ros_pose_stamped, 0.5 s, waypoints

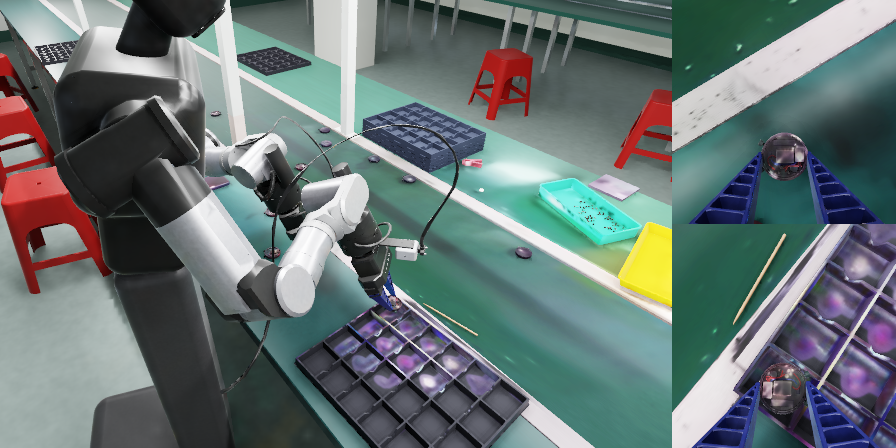R 410 -166 53, 44 -26 -86, -51 -86 0, 41. L 292 68 46, 40 -7 -91, -18 -98 0, 41. Camera 82 -803 788, 24 76 -60, 95 -30 0
right_pose: {position: {x: 0.4104, y: -0.1664, z: 0.0532}, orientation: {x: 0.930, y: -0.258, z: 0.254, w: 0.068}}
right_gripper: {position: 0.0413}
left_pose: {position: {x: 0.2920, y: 0.0679, z: 0.0457}, orientation: {x: 0.974, y: -0.086, z: 0.209, w: 0.017}}
left_gripper: {position: 0.0414}

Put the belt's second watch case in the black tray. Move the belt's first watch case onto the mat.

right_pose: {position: {x: 0.4091, y: -0.1670, z: 0.0512}, orientation: {x: 0.928, y: -0.264, z: 0.253, w: 0.071}}
right_gripper: {position: 0.0288}
left_pose: {position: {x: 0.2900, y: 0.0658, z: 0.0440}, orientation: {x: 0.974, y: -0.085, z: 0.208, w: 0.019}}
left_gripper: {position: 0.0288}
